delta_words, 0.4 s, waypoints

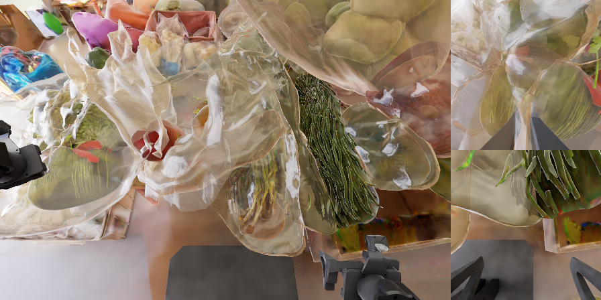R 277 531 17, 0 80 61, 100 0 0, 99. L -462 464 207, -16 94 31, 89 0 46, 10. Base. Camera 566, 0 87 50, 100 0 0

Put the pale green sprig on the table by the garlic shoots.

R right 0 close 1 L right 2 down 1 away 1 close 1 B500500500
